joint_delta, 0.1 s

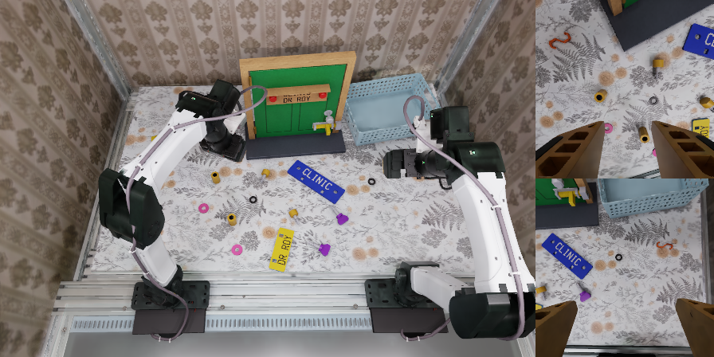R joints 1 62 70 -68 -1 -1, 249 -299 245, 49 1 -87, 3 -100 0, 93. L joints -26 99 91 -68 0 -3, 339 151 180, 23 -10 -97, -37 -93 1, 45. Camera -181 22 950, 49 3 -87, 0 -100 -3

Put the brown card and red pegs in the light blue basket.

L473595547523501493499
